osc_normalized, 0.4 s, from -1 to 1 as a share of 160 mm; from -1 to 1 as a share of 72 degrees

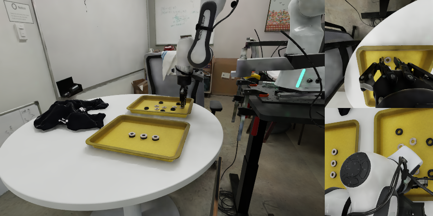R 492 -20 23, 0 -1 -100, 4 100 -1, 39. Camera 403 872 342, 21 -91 -36, -97 -22 -1

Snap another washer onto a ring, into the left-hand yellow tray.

[0.003, -0.003, -0.006, 0.000, 0.000, 0.000, 0.09]
